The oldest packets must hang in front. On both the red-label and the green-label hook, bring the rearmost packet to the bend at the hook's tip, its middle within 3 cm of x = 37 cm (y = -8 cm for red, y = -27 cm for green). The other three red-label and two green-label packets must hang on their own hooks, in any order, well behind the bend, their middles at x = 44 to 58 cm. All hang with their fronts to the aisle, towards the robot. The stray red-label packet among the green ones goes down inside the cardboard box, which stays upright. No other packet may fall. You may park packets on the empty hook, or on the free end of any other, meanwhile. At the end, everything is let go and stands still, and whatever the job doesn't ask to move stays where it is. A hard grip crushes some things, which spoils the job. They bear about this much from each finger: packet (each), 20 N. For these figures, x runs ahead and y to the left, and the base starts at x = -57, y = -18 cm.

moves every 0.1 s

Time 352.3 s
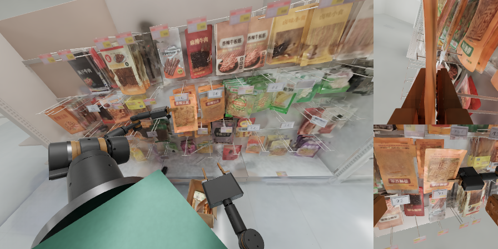C539 R507638339475495597403501475072e527633192 L468603425599497510492536593004e364605348 E549543

L500502501
L500504501
L500504501
L500503500
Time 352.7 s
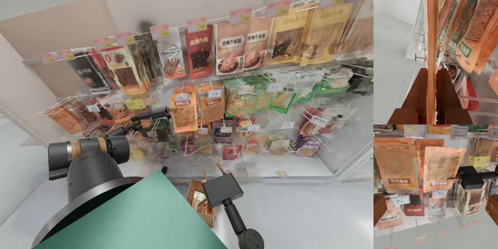C539 R507638339475495597403501475072e527633192 L468604426599497510492536593004e364605349 E549543

hold
L500502500
L500503500
L500503500
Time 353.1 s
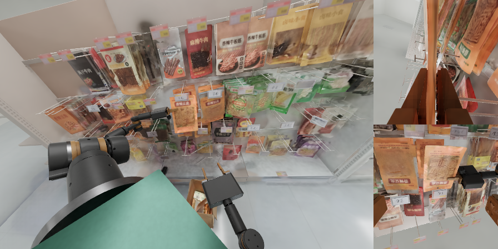C539 R507638339475495597403501475072e527633192 L468606426599497510492536593004e364606349 E549543

hold
L500502500
L500502500
L500501501
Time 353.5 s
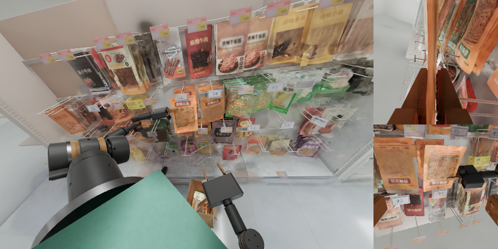C539 R507638339475495597403501475072e527633192 L468606426599497510492536593004e364606349 E549543

L501501502
L501501502
L500500502
L500500502
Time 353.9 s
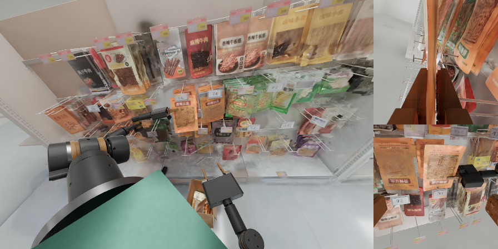C539 R507638339475495597403501475072e527633192 L468606427599497510492536593004e365606349 E549543

L501500502
hold
hold
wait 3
L501502502499501500500
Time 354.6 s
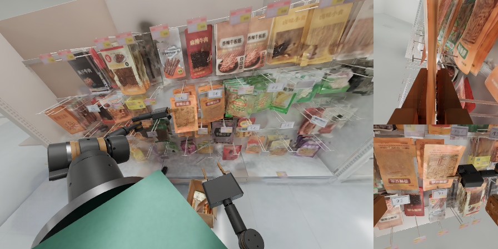C539 R507638339475495597403501475072e527633192 L468606427599497510492536593004e365606350 E549543

L502503505
L502502510
L501501513501499501500
L501500514
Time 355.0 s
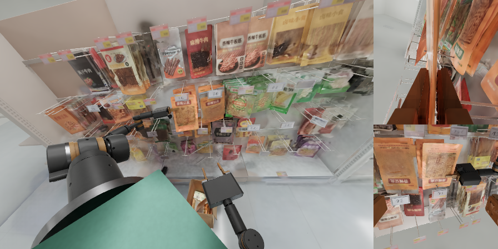C539 R507638339475495597403501475072e527633192 L469607431600497510492536593004e367605353 E549543

L501501514501499500500
L502500513
L502501513503499500500
L501501514506499500500
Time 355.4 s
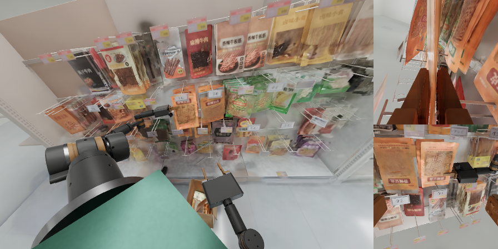C539 R507638339475495597403501475072e527633192 L469608437599497511491532594004e370605357 E549543

L501501514506499500500
L502501514506499500500
L502500510505499499500
L501499511505499499500
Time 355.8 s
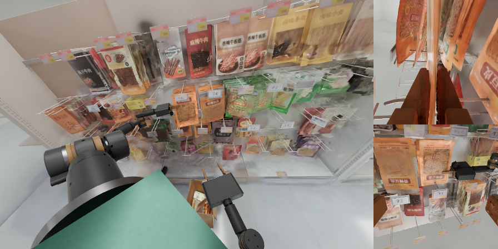C539 R507638339475495597403501475072e527633192 L470609443599496512489524597004e374605361 E549543

L501501513506499500500
L501501515507499500500
L502500514507499499500
L502499511505499499500
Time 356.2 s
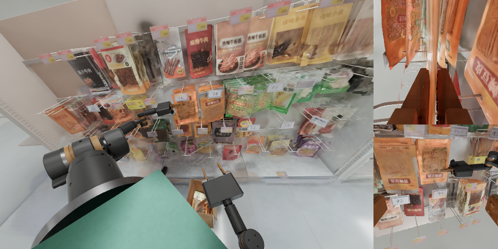C539 R507638339475495597403501475072e527633192 L470610448599494513488514598004e379605365 E549543

L501499511505499499500
L501500513506499499500
L502499514506499499500
L502500515506499500500
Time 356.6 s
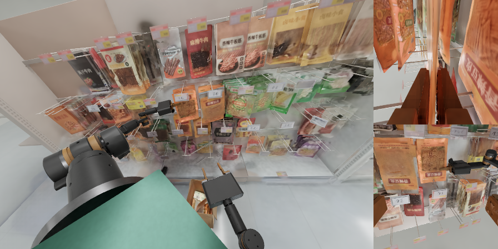C539 R507638339475495597403501475072e527633192 L470610454599492514487505599004e384605368 E549543

L502499512505499500500
L502499511503499499500
L501499513503499499500
L502499514503498500500
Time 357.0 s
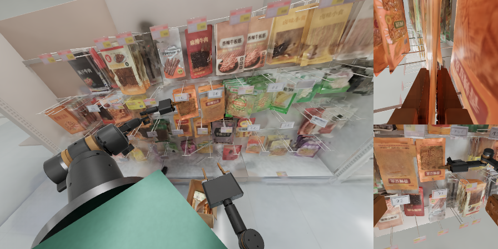C539 R507638339475495597403501475072e527633192 L471611459598491515485500599004e389603373 E549543

L502498511
L501500508
L501500508
L501498505501500499517
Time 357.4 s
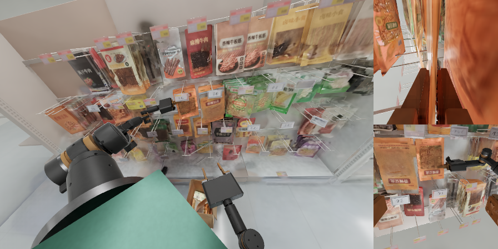C539 R507638339475495597403501475072e527633192 L471611462598492516484500599004e392602375 E549543

L501498501501500499517
L500499500500500500510
hold
hold
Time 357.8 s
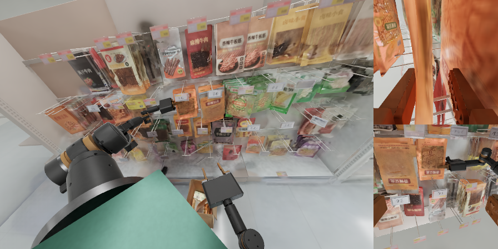C539 R507638339475495597403501475072e527633192 L471611463598491516484500599020e393602376 E549543

hold
L494500499
L488501498
L487502498
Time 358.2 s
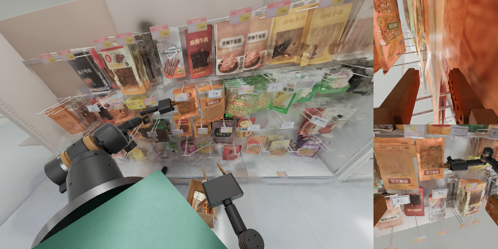C539 R507638339475495597403501475072e527633192 L468612462598491516484500599020e392602375 E549543

L486502498
L489501499
L490501499
L488501498
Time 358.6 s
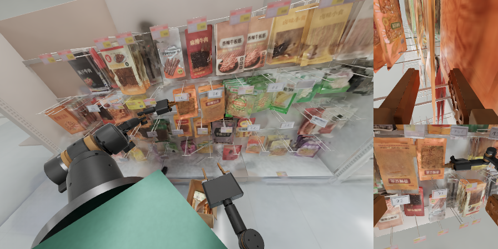C539 R507638339475495597403501475072e527633192 L463612461598491516484500599020e390601374 E549543

L487502498
L488502498
L489501499
L487489484
